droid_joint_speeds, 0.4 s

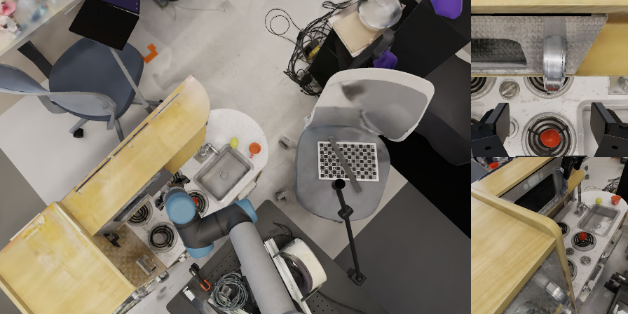R joints -198 -79 114 -148 -81 -19, 614 -23 377, 42 2 -91, 5 -100 0, 60. Camera 363 -111 1483, 16 -14 -98, -69 -73 -1

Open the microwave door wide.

[0.03, 0.14, -0.14, -0.01, 0.00, 0.01, 0.62]
